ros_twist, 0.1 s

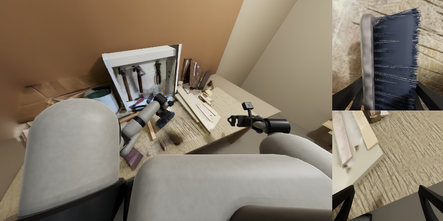R 448 -395 155, 70 1 -71, 0 -100 -1, 89. L 526 74 82, 20 -19 -96, -65 -76 1, 58. Base. Camera 63 63 646, 70 0 -72, 0 -100 -1

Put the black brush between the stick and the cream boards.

right_twist: {linear: {x: 0.000, y: 0.000, z: 0.000}, angular: {x: 0.00, y: 0.00, z: 0.00}}
right_gripper: {position: 0.090}
left_twist: {linear: {x: 0.018, y: -0.020, z: -0.005}, angular: {x: 0.12, y: -0.03, z: 0.08}}
left_gripper: {position: 0.046}
cmd_vel: {linear: {x: 0.000, y: -0.001}, angular: {z: -0.01}}
